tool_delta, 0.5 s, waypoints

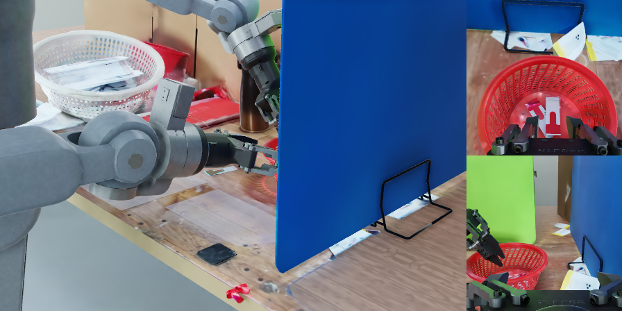R 71 346 869, 73 27 63, 65 1 -76, 103. L 122 407 1050, 41 81 -41, -71 0 -71, 34. Camera 483, 0 38 93, 100 1 0

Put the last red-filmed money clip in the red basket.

L505501468500500501501
